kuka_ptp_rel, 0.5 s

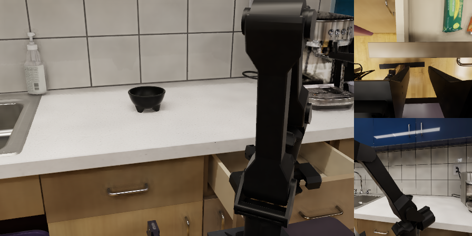R joints -40 78 22 -24 -8 -40, 159 -105 123, 21 0 -98, 0 -100 0, 32. Camera -437 253 572, 91 -23 -35, -24 -97 0

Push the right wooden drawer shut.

PTP_REL {A1 2.54, A2 2.45, A3 0.07, A4 6.44, A5 -2.08, A6 2.86}
GRIP(34.4)
